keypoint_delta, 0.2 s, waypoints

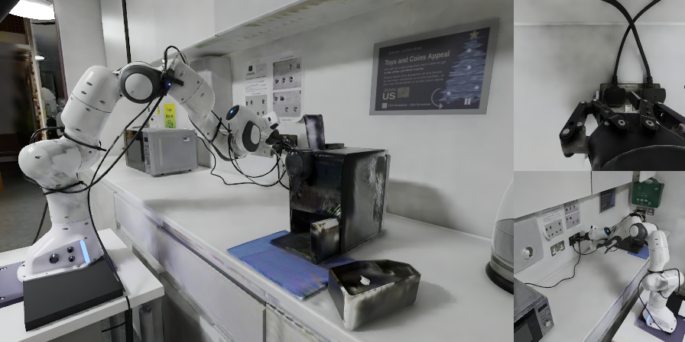R 143 132 1239, 69 44 58, -65 0 76, 68. Camera 327, 0 19 98, 100 0 0

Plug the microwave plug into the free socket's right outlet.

R497499500498499501504500495
